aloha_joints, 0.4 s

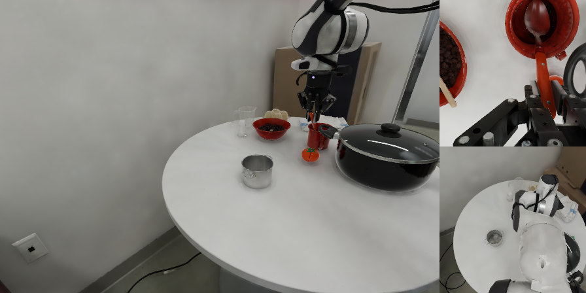R joints -5 42 -12 -85 10 126 -125, 695 -171 133, 0 1 -100, -96 -27 0, 16. Camera 161 398 412, 83 -32 -46, -39 -92 -6
[-0.086, 0.741, -0.202, -1.478, 0.171, 2.205, -2.176, 0.19]

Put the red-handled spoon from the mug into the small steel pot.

[-0.077, 0.702, -0.208, -1.479, 0.160, 2.167, -2.166, 0.00]
